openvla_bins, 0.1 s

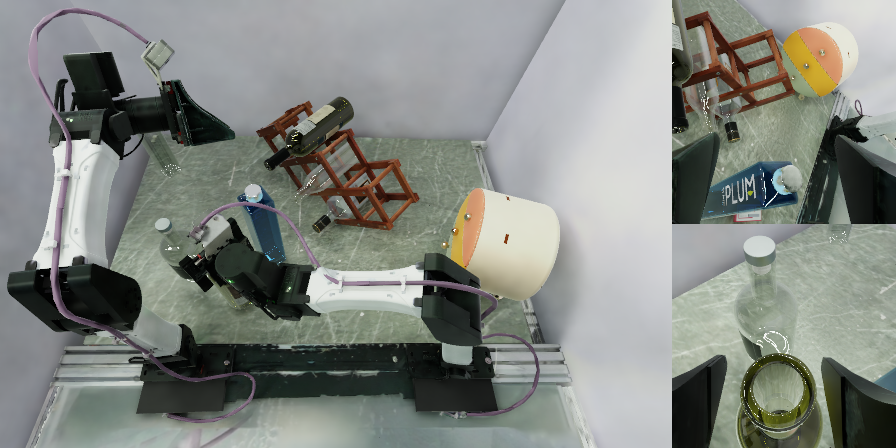R -262 55 680, -78 -43 46, 62 -66 42, 68. L -209 -180 622, 92 -23 33, 39 34 -86, 85. Camera 854, 4 -52 -85

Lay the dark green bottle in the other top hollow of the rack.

128 128 128 128 128 128 203 128 128 128 128 128 128 250
